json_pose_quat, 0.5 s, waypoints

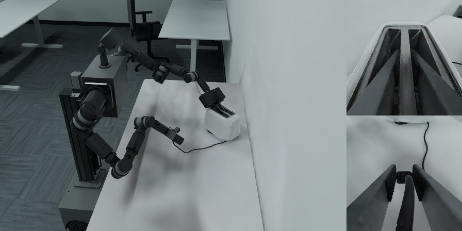R 433 -112 95, 46 49 -74, 73 -69 0, 24. L 685 119 152, 60 -60 -54, -71 -71 0, 14. Camera 543 -1561 1262, -8 82 -56, 99 10 0
{"right": {"position": [0.433, -0.112, 0.095], "rotation": [0.141, -0.857, -0.371, -0.329], "gripper": 0.024}, "left": {"position": [0.685, 0.119, 0.152], "rotation": [0.184, 0.810, -0.336, 0.444], "gripper": 0.014}}

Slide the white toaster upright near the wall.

{"right": {"gripper": 0.000}, "left": {"position": [0.684, 0.120, 0.174], "rotation": [0.185, 0.809, -0.336, 0.445], "gripper": 0.000}}
